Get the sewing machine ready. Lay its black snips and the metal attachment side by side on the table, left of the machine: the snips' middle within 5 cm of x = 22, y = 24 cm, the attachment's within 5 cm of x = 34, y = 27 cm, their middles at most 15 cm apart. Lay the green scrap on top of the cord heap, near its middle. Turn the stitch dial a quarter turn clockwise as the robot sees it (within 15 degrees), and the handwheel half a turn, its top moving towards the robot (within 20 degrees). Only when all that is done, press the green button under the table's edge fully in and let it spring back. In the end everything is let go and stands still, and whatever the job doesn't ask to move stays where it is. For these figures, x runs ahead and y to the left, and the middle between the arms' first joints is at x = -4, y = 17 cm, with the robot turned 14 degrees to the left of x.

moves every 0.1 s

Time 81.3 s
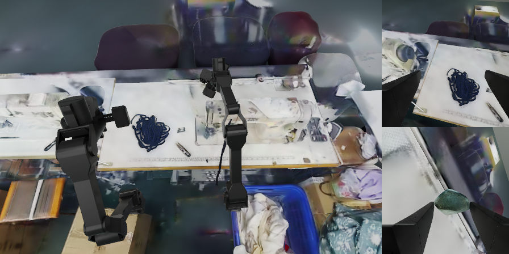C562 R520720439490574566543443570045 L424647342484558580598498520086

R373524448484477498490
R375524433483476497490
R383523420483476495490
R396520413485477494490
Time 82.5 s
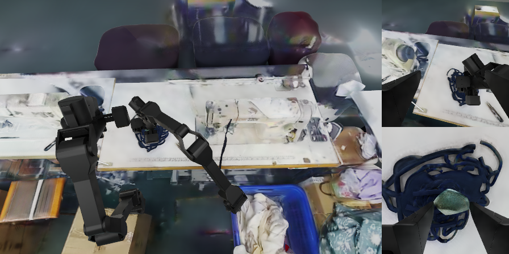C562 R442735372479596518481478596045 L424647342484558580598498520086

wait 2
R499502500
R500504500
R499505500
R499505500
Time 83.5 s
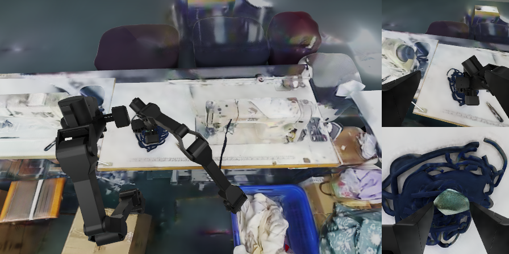C562 R442738372479596518482478596045 L424647342484558580598498520086

R499504500
R499504501
R499505500
R500504500
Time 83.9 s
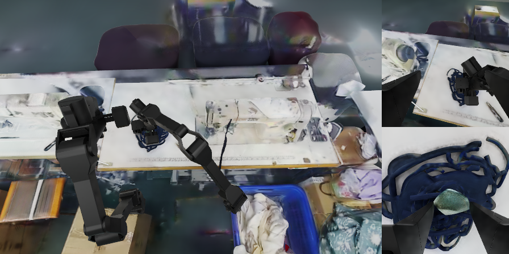C562 R442739372479596518482478596045 L424647342484558580598498520086

R500504500
R500504500
R500505500
R500504500
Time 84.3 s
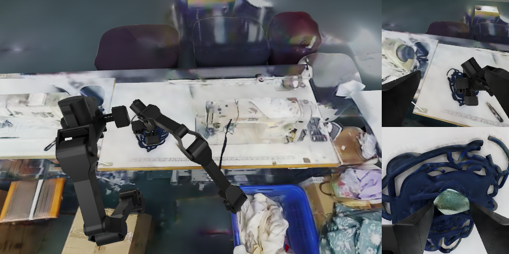C562 R442740372479596518482478596045 L424647342484558580598498520086

R500500500
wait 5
R500499500
R499499500500500500514
R499499500500500500512
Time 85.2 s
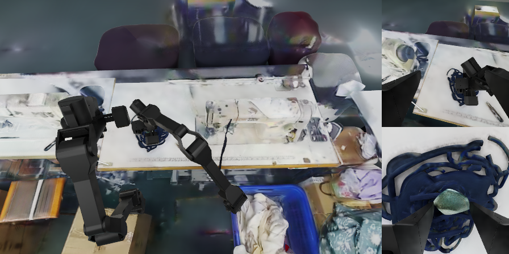C562 R441740372479596518482478596045 L424647342484558580598498520086

R500500501500500500512
hold
hold
hold
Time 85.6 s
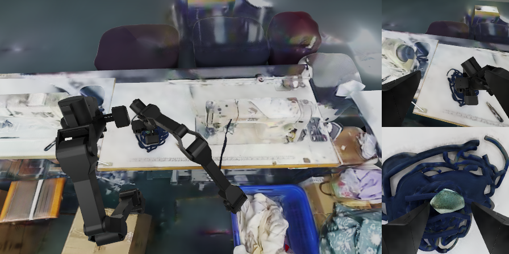C562 R441740373479596519482477596057 L424647342484558580598498520086

hold
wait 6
R504488496
R507476493
R515470491502505506500
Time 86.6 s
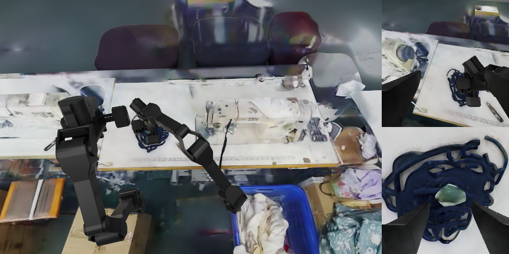C562 R444735370479596518482478596057 L424647342484558580598498520086

R522468492503509512500
R526474492503512515500
R526477493503512515500
R526478494503513515500
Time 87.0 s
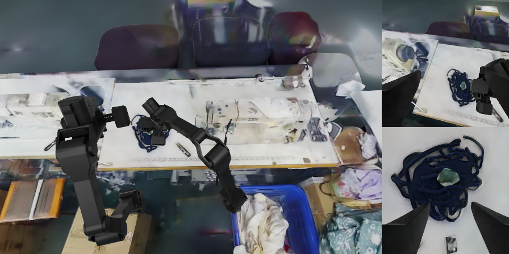C562 R454725367465590527503472596057 L424647342484558580598498520086

R527479494503513515500
R527478494503513515500
R527478494503512515500
R527478494503512515500
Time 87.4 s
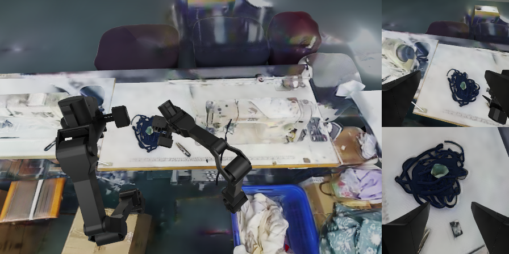C562 R463717365455582536523472593057 L424647342484558580598498520086

R526478494503513515500
R526478494503513515500
R527478494504513515500
R527479494504513515500
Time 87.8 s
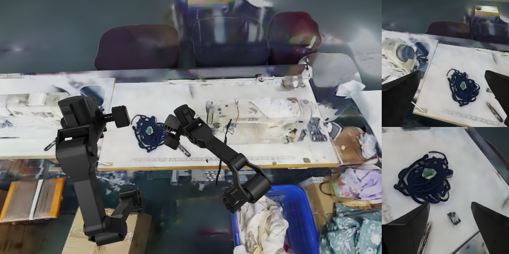C562 R476708363447568550548475584057 L424647342484558580598498520086

R527478494503512516500
R527478493503512515500
R528478494503513515500
R527478493503513515500
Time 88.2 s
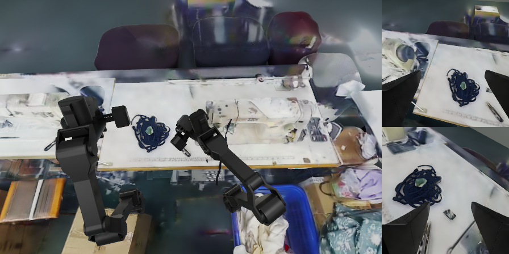C562 R485700360444557561564483575057 L424647342484558580598498520086

R528479494503513515500
R528479493504512515500
R528478493504513515500
R528478493503513515500
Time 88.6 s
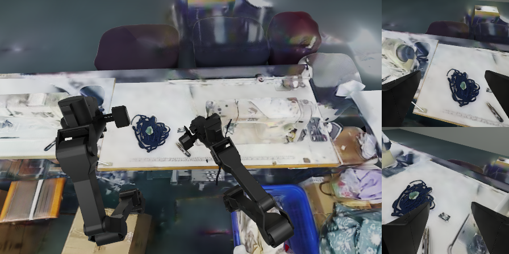C562 R498691358447541575581497559057 L424647342484558580598498520086

R528479494503513515500
R529479494503513515500
R529478493504513515500
R528478493504512515500
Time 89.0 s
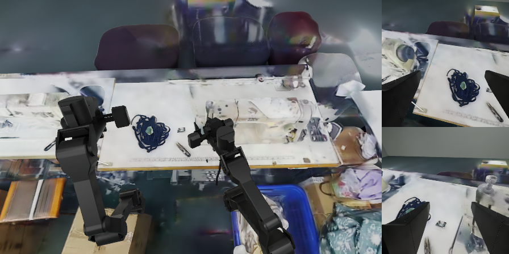C562 R509683355455527585589512543057 L424647342484558580598498520086

R528480493503512515500
R528479492503513515500
R529479492503513515500
R529479493503513515500
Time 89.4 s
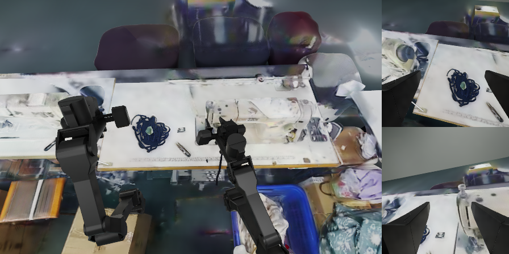C562 R520676353466517592592527529057 L424647342484558580598498520086

R529478493503513515500
R528478492503512515500
R529478492504513514500
R529479492503513514500
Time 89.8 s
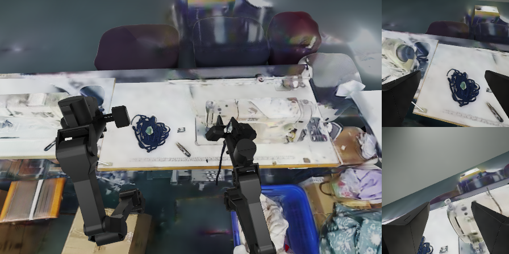C562 R531669351480508598588545514057 L424647342484558580598498520086

R529479492503513515500
R530478491504513515500
R529479491504512515500
R528479491503512515505
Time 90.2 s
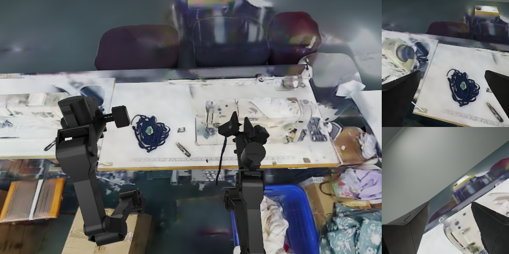C562 R545660347500502600577564499057 L424647342484558580598498520086

R528479491503513515505
R528479491503513514500
R529480491504513514500
R524482492503510512500
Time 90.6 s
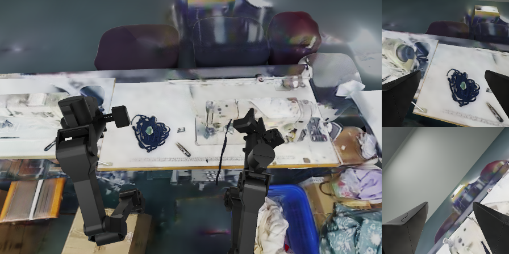C562 R556652343518498598561578490061 L424647342484558580598498520086

R519486494502508510500
R510491496502505506500
R503496498
hold
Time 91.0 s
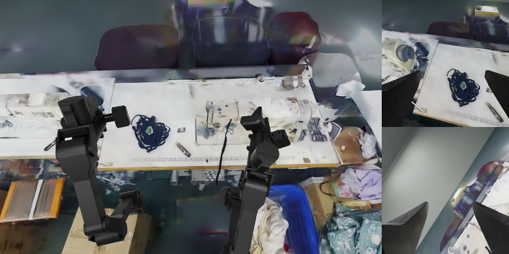C562 R560650342524499597554583488061 L424647342484558580598498520086

hold
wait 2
R502501502
R507506509500501503500
R514513519499503508500
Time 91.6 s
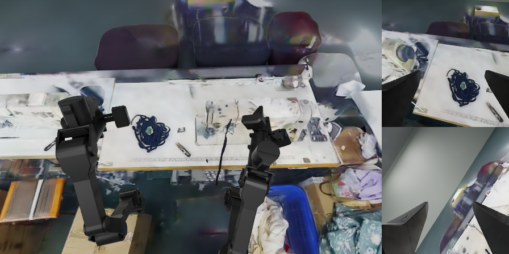C562 R562651344525499597553584487061 L424647342484558580598498520086

R522521527499505512500
R530528531500507515500
R537536531500509518500
R542543529501510520500
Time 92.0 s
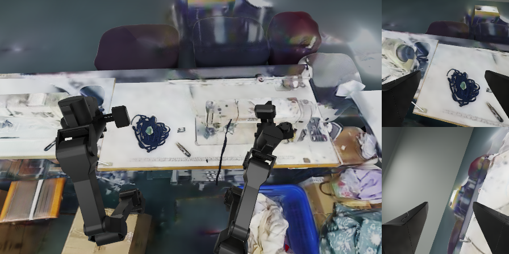C562 R575665356535508593530593481061 L424647342484558580598498520086

R546551525502511521500
R547556518503512522500
R547560510503513523500
R544561501504514523500
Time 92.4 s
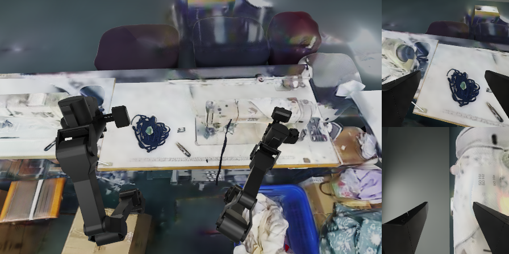C562 R591686362546516587501598481061 L424647342484558580598498520086

R539560494505514521500
R534556488506513520500
R528551484506512518500
R522544482505511516500
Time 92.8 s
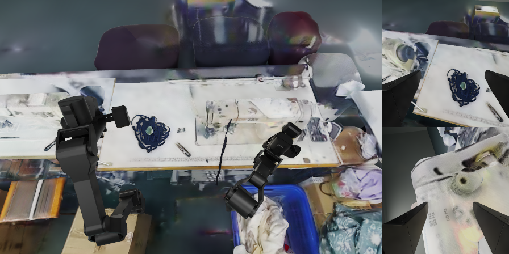C562 R605711356558526577468594492061 L424647342484558580598498520086

R515535484504509512500
R510525487504507509500
R505515492503504506500
R502506496501502503500
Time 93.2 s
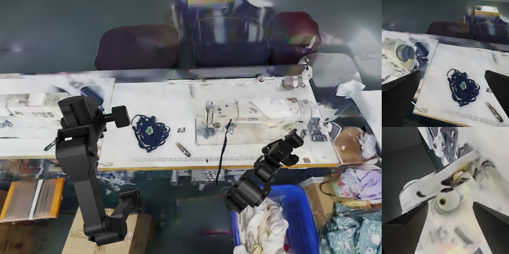C562 R608720351561529573457590500061 L424647342484558580598498520086

hold
hold
hold
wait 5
R502501504500500496500
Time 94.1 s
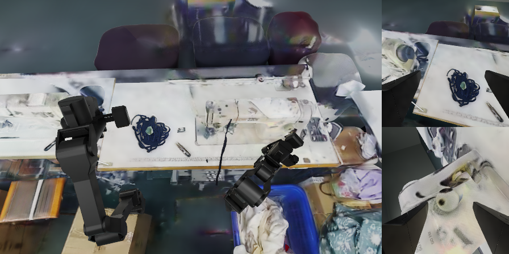C562 R608720351561530573456590500061 L424647342484558580598498520086

R504502508500500492500
R503500506501500493500
R502501505501500494500
R503502506500501493500
